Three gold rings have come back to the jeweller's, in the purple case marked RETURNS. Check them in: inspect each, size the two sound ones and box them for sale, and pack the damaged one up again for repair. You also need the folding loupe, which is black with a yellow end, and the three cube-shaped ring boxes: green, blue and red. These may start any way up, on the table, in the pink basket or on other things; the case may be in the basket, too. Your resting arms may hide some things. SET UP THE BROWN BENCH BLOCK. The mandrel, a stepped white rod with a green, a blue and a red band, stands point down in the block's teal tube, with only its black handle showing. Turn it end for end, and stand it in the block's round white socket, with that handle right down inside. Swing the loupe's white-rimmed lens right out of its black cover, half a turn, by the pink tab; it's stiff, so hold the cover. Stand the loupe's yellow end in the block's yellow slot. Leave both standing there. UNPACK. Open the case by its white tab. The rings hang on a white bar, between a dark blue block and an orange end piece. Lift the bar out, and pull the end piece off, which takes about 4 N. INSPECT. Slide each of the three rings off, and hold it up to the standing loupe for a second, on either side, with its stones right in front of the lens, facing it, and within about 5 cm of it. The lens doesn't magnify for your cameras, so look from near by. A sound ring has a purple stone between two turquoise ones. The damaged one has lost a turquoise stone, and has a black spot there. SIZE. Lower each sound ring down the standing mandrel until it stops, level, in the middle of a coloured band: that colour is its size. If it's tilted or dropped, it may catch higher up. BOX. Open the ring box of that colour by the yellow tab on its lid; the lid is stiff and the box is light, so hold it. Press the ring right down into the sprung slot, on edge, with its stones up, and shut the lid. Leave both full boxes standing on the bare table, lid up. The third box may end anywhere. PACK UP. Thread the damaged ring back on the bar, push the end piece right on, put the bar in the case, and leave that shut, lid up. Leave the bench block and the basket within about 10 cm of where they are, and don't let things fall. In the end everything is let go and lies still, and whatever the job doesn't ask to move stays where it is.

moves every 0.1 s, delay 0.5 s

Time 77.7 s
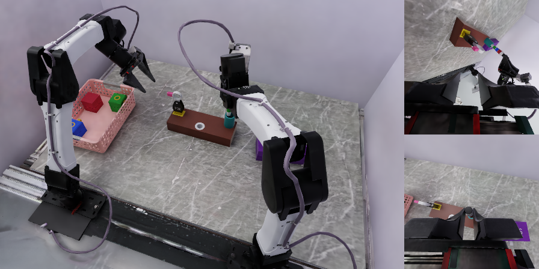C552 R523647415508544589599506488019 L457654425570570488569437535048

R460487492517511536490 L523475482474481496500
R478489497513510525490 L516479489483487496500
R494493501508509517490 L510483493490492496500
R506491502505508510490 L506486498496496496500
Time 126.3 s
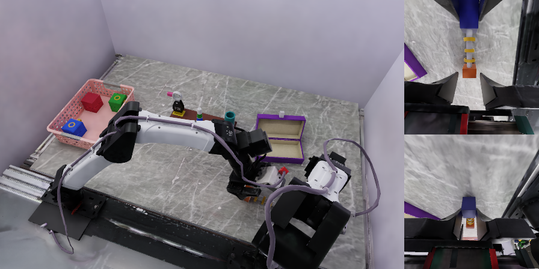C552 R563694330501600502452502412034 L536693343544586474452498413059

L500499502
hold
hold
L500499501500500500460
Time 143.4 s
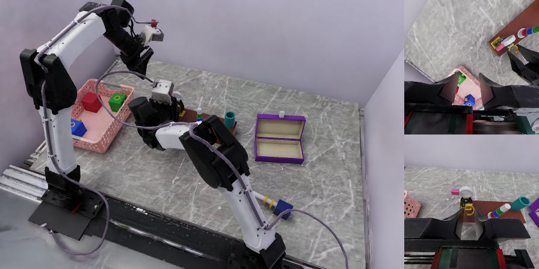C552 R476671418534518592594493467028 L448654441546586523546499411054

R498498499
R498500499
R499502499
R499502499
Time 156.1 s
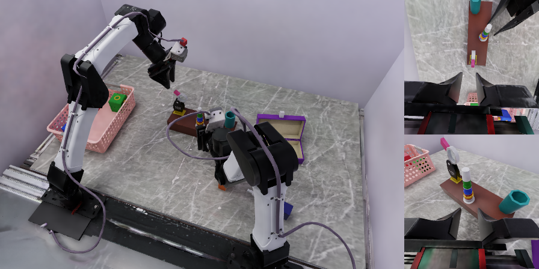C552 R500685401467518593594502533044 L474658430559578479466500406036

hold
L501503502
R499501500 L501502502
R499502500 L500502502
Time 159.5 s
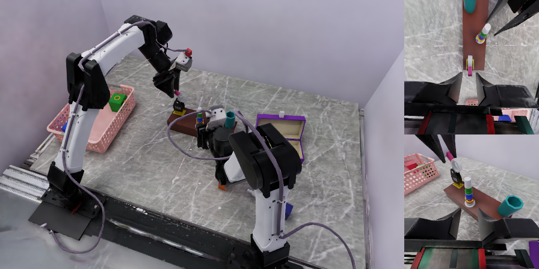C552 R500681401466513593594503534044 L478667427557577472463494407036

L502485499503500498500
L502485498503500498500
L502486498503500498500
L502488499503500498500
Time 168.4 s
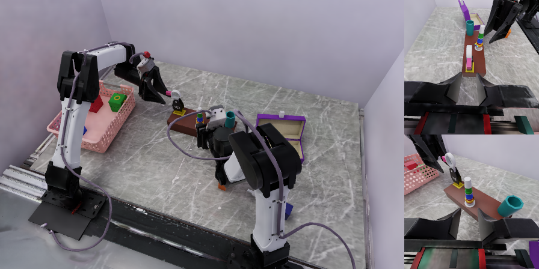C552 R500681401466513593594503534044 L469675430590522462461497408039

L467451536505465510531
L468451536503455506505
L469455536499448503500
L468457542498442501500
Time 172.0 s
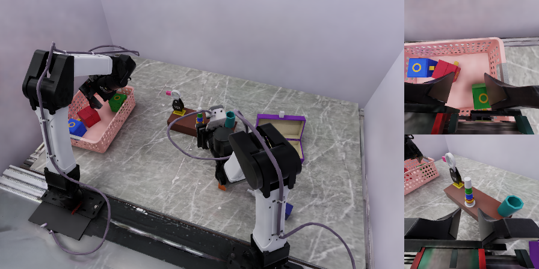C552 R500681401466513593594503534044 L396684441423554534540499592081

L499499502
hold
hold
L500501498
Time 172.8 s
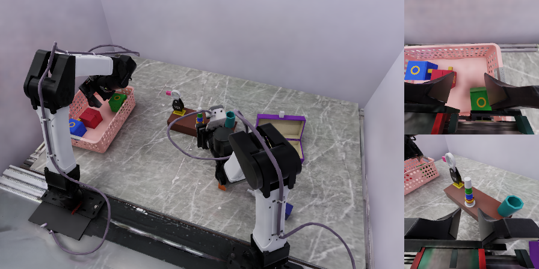C552 R500681401466513593594503534044 L395683443420548535539497592081

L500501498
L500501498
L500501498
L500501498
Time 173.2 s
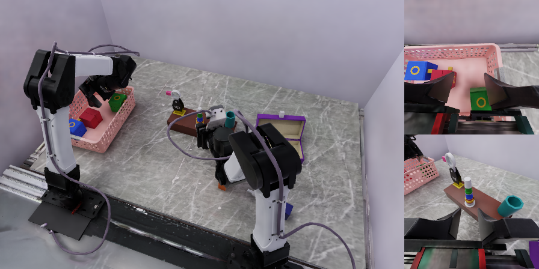C552 R500681401466513593594503534044 L395683443420548535539497592081

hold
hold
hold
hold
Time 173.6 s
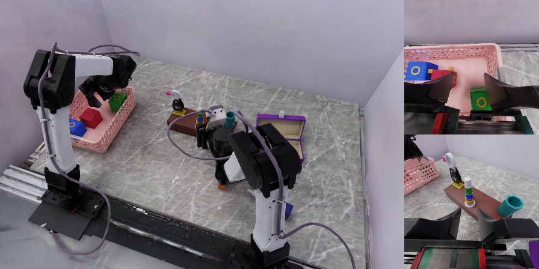C552 R500681401466513593594503534044 L395683443420548535539498592081

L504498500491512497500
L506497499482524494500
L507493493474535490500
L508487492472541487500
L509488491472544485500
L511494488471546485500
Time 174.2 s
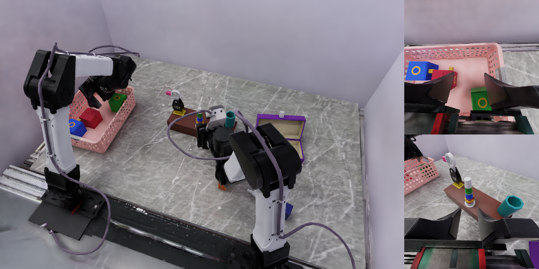C552 R500681401466513593594503534044 L394684442420549535540499592081

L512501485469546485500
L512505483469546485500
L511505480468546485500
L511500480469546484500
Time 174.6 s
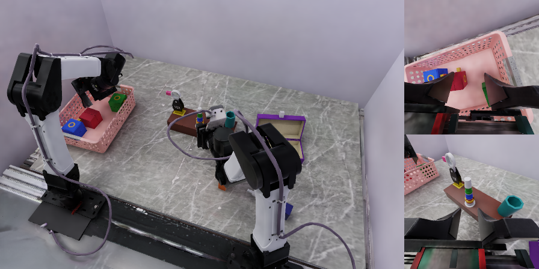C552 R500681401466513593594503534044 L393683438431561539558514580081

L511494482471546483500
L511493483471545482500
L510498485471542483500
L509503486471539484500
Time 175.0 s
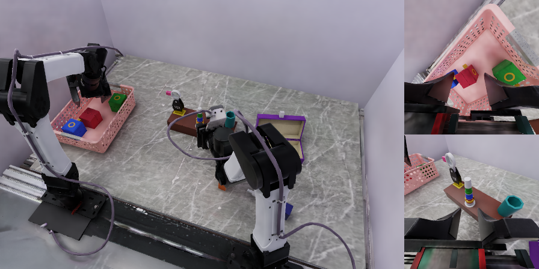C552 R500681401466513593594503534044 L393682432459583538588524542081

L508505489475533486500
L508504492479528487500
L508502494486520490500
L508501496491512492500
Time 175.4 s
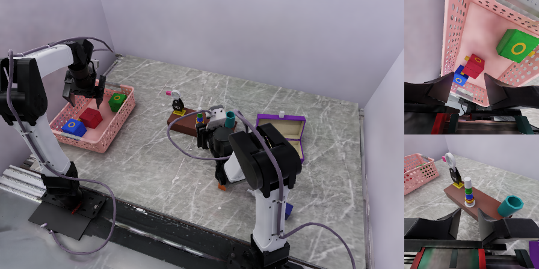C552 R500681401466513593594503534044 L392679427483595525598518500081

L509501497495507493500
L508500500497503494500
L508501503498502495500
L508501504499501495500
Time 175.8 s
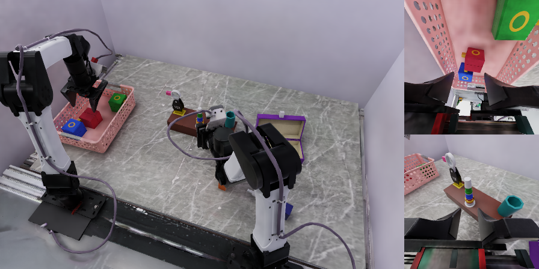C552 R500681401466513593594503534044 L391680424496600506595506469081

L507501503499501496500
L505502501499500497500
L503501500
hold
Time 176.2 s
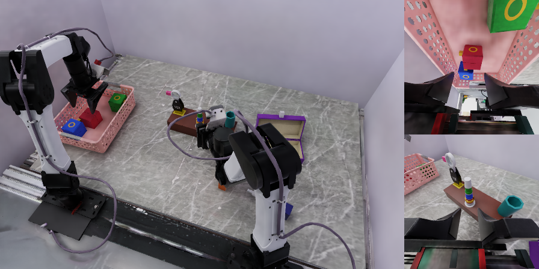C552 R500681401466513593594503534044 L392680423499600501592502462081

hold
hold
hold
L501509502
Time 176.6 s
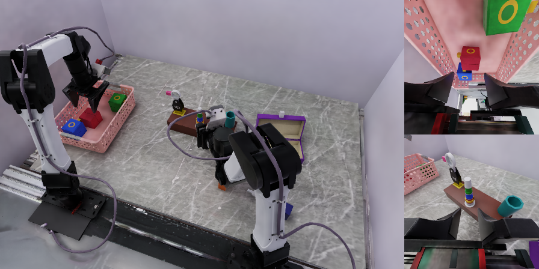C552 R500681401466513593594503534044 L393680423502600500592498461081

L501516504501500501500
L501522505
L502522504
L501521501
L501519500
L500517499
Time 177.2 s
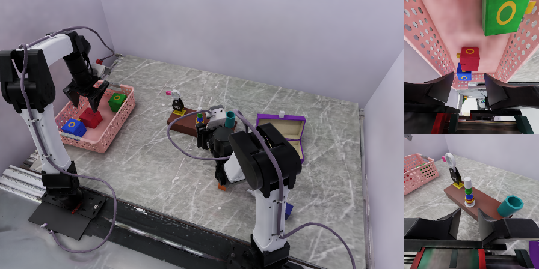C552 R500681401466513593594503534044 L393680423503600500592497461081

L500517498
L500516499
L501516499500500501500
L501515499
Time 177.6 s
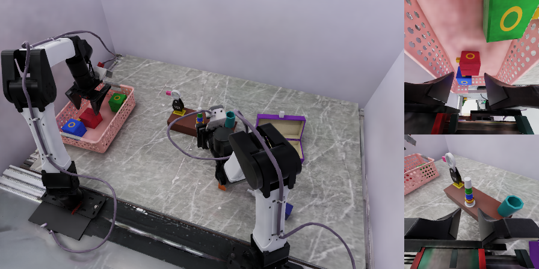C552 R500681401466513593594503534044 L394685424503600500592497461081

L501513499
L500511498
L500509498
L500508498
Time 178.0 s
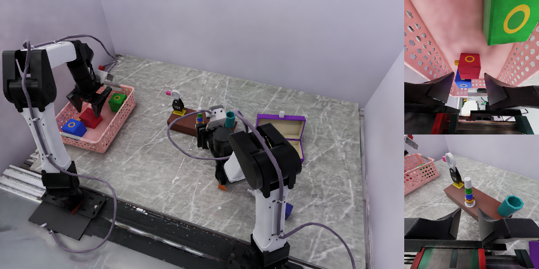C552 R500681401466513593594503534044 L394688424503600500592497461081

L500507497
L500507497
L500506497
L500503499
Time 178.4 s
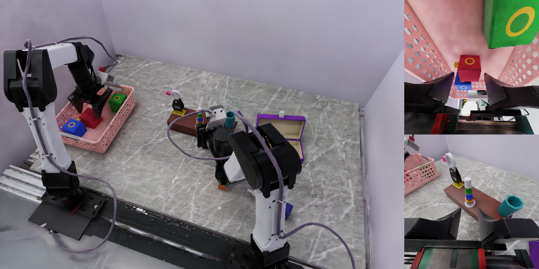C552 R500681401466513593594503534044 L394689424503600500592497461081

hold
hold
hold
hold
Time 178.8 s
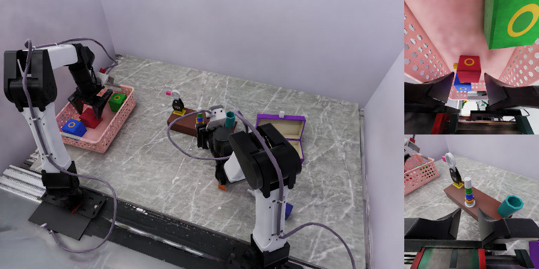C552 R500681401466513593594503534044 L394690423503600499592497461081

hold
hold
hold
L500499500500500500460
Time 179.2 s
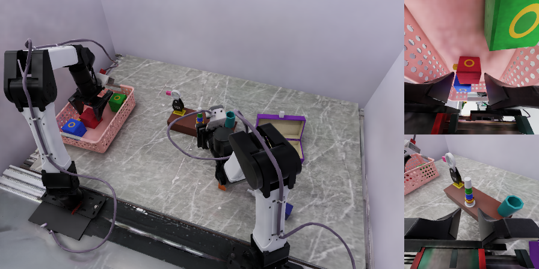C552 R500681401466513593594503534044 L394691423503600500592497461081

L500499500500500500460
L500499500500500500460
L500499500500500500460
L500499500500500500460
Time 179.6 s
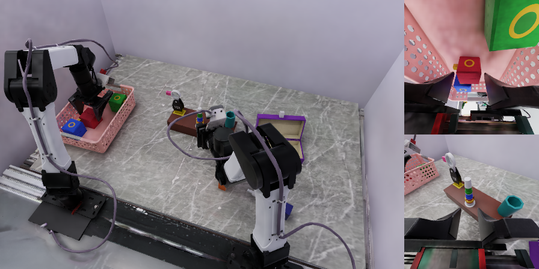C552 R500681401466513593594503534044 L394691423502600500592498461081

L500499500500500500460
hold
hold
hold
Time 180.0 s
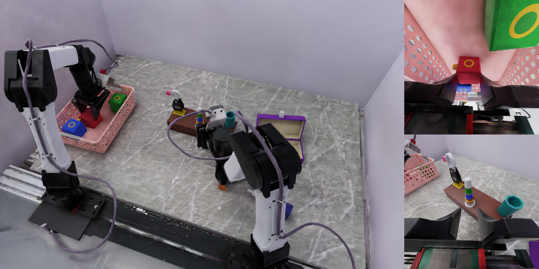C552 R500681401466513593594503534044 L394691423502600500592498461054

hold
R500489502497505510538 L501485495498499499490
R501478504493509521538 L502471489496499499490
R500456507493514532527 L514457491498494495490
R502433510495517539500 L525447496501490492490
R500416512500517540500 L544442498505484485490
R497413511502516539500 L560440497508480480490
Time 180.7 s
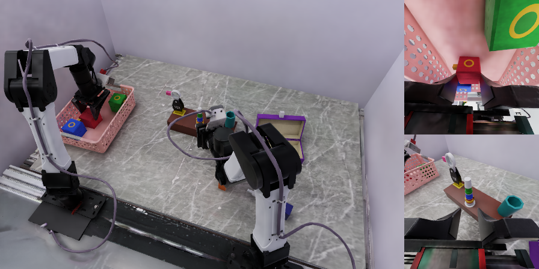C552 R500681401466513593594503534049 L394691423502600500592498461054

R497426509501513534500 L568441495509478477490
R497438506500511529500 L572441495509477475490
R501464503498508520500 L572442497508476474490
R503483500497506512500 L572443499508476474490
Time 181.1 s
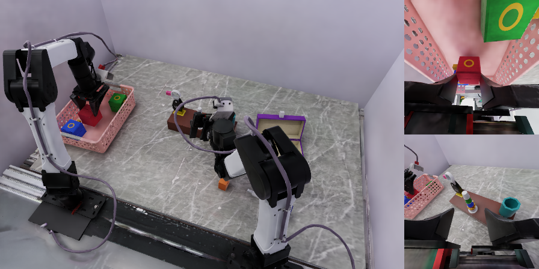C552 R499669404473509596593529524082 L396684423504600498594495466054

R504496497497504506500 L574445500505478473490
R503499497497503503500 L576447502504479472490
R502495497499502502500 L580450506502482471490
R502494497 L581454508501483471490
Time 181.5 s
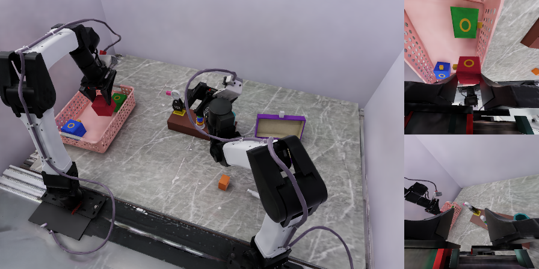C552 R497644408482496598581556517082 L414670421520598507597481482054

R502492497 L584457510498486470490
R501491498 L585460512496488469490
R501494499 L586462514494489468490
L587468516493490468490
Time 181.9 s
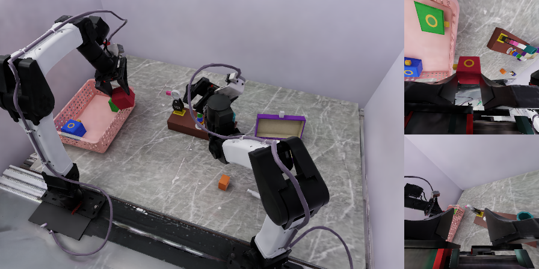C552 R498643409486498599578561513082 L435658419536592514593464501054

L585473513491492470490
L584474511492494472490
L574474509494496475490
L565475509496497477490
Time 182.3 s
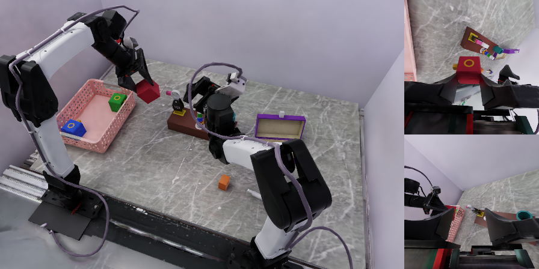C552 R498641408487498599577562512082 L454651418550585516584448513054

L544475509499498482490
L527476511502499486490
L515478511504500489490
L511479510505501490490
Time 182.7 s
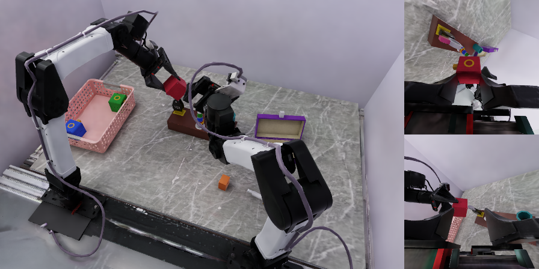C552 R498641408487497599577563512082 L480648419567573512568433528054

L510481509505501491490
L509482508505502492490
L507484506504502493490
L505488505503502495490
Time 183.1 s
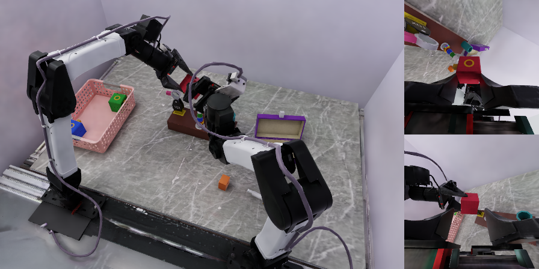C552 R498641408487497599577563512082 L491647419573567511561429535054

L503495502502501497490
hold
L499503500
L499504499
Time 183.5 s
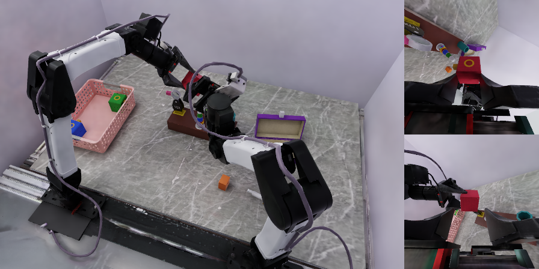C552 R498641408487497599577563512082 L493644420576564512557425534054

L498505499
L498505499
L498505499
L498505499
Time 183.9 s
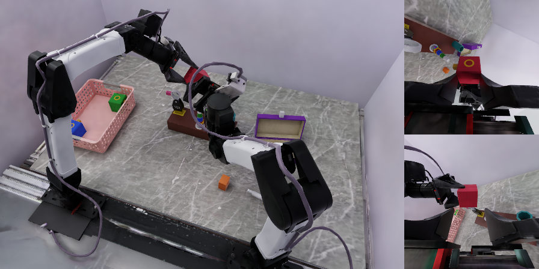C552 R498641408487497599577563512082 L495641421579560513554421530054

L498505499
L498504499
L499502500
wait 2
R499501508499500499500
R498501515498500499500
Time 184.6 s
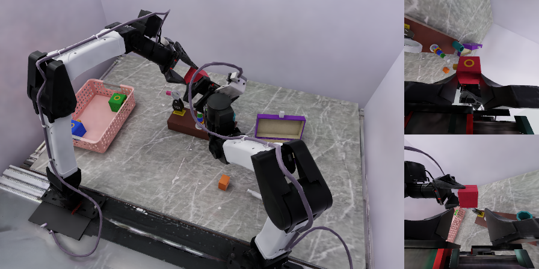C552 R498641408487497599577563512082 L495641421579560513554422530054

R498502519497500498500
R498504513496500498500
R501506510496500498500
R501506509497500498500
R501505510
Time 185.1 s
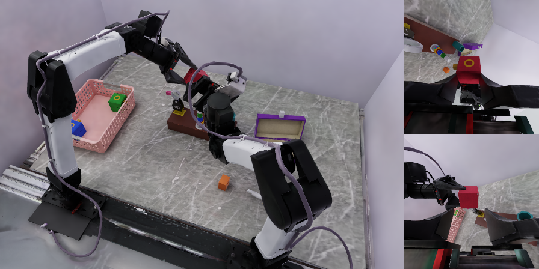C552 R498640409487497599577563512082 L494642421579560512555422531054

R501505510
R501505509
R500503509
R500503508
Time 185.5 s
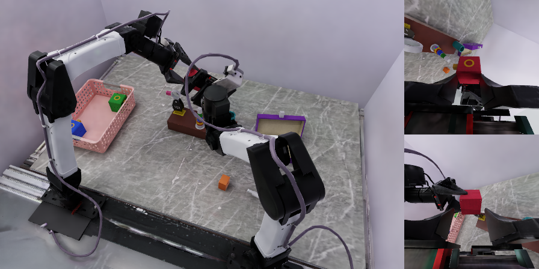C552 R496639413487498599577562511082 L494642421579560512555422531054

R500504505
R501504502
R502504500
R502504500
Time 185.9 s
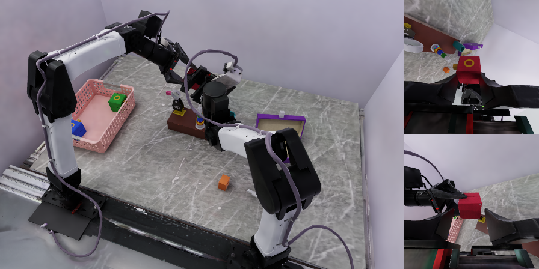C552 R496639417488499599578562510082 L494642421579560512555422531054

R502503500
R502503500
R502503500
R501502500
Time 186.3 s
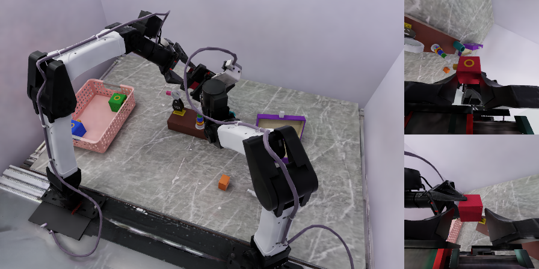C552 R496639418488499599578562510082 L494642421579561512555422531054

hold
hold
hold
hold
hold
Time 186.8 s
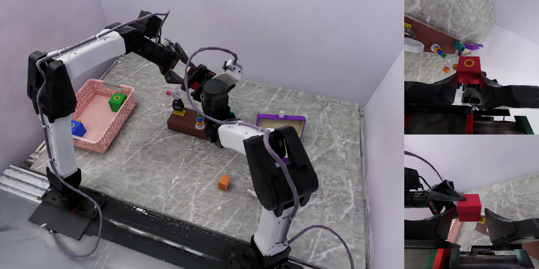C552 R496640418488500599578562510082 L494642421579561512555422531054

R500499500501500500460
R500499500501500500460
R500499500501500500460
R500500500501500500460
R500500500501500500460
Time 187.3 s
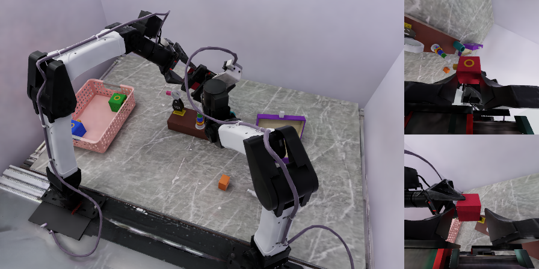C552 R496640418487500599578562510082 L494642421579561512555422531054

R500500500501500500460
hold
hold
hold
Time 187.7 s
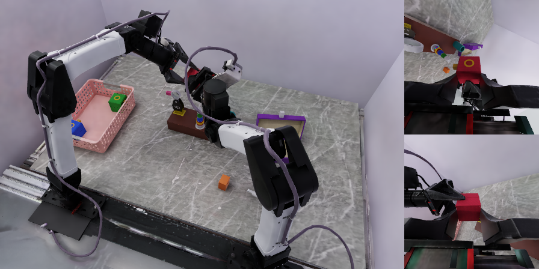C552 R496640418487500599578562510054 L494642421579560513555422531054

hold
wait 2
L500501499499500500522
L500501499499500500522
L500501499499500500521
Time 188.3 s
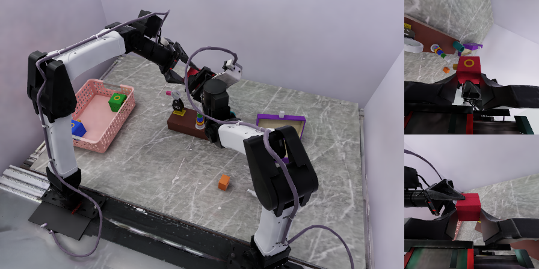C552 R496640418487500599578562510054 L494641421579560513555422531054

hold
R500502499
R500502499
hold
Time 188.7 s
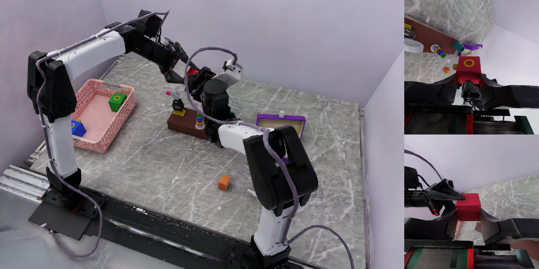C552 R496640418487499599578562511054 L494641421579560513555422531063

L488494495500502502500
L477488491500504503500
R501516487482504508490 L467483484511509507500
R502533474465507515490 L463477477522515509500
R500529461455509522490 L463474465533521512500
R499508452455512526490 L462470458541524514500
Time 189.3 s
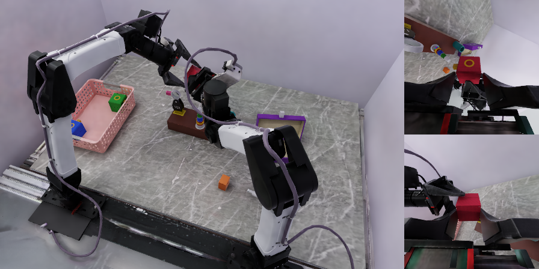C552 R496640418487499599578561511054 L494641421579561513555422531074

R495487450458513528490 L462472455544525516500
R495482448459514529490 L463481453544525518500
R495488446457513528490 L467491456542525520461
R494495443455511528490 L468497462542523521461
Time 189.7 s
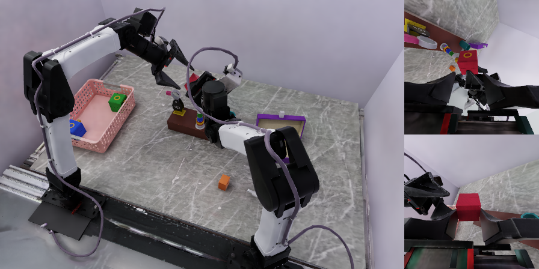C552 R497647417488511599576564502054 L488642420576565511560425527074

R494494446457510527490 L472498469542522520472
R494490452460510526490 L475498473543522520500
R496490461464509523490 L481497478544521519500
R498495469467508520490 L486498483545521519500
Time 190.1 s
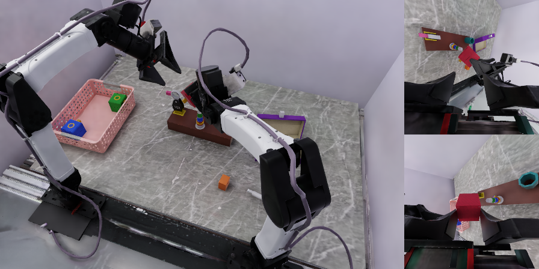C552 R495646407489545589557576469054 L479631408573565520568429484074

R499502476475505513490 L493499489545520517500
R499505480482503508490 L498498494546520516500
R499503485489502504490 L503498498547519515500
R500499490493502502490 L506496499547519514500
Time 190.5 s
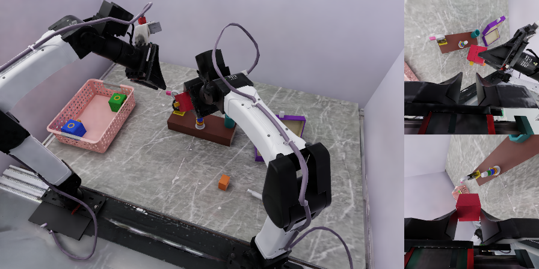C552 R491640394478570568531571437054 L472629394568567529568457441036

R501497493496502501490 L508498497544519513500
R501497495497501501490 L509500495542519511500
R501497496 L508501494536517509500
R501498497 L506502494531515507500
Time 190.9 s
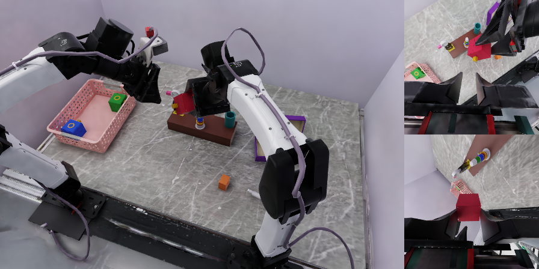C552 R491640390472580554520559422054 L470631385565566537553495416036

R501499499 L504494500523508503500
L502490504516503500500
L500488507510500497500
L499489507507499497500
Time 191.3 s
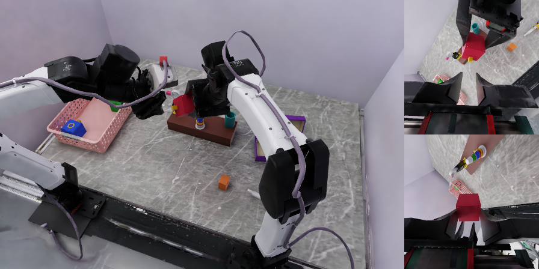C552 R491640388471581551518557420054 L473635380566561543529532410036

L499491505506499497500
L499492504505499497500
L498494503504498497500
L499496502502499498500
